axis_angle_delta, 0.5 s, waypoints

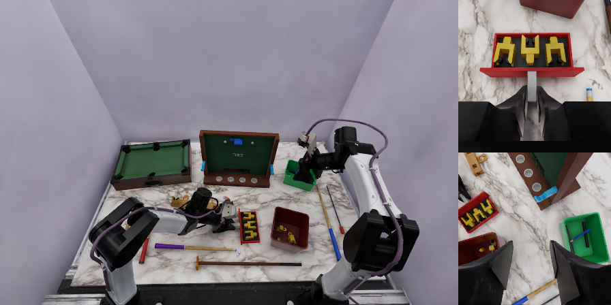R 383 -278 223, 43 66 -62, 84 -55 0, 57. L 265 -34 27, 2 -90 -43, -100 -3 0, 12. Camera -96 -5 840, 68 -2 -73, -2 -100 1

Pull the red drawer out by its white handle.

right gripper: 5.8
left position: 1.8 0.0 1.6; rotation: -0.07 0.02 1.00 20.4; gripper: 0.0
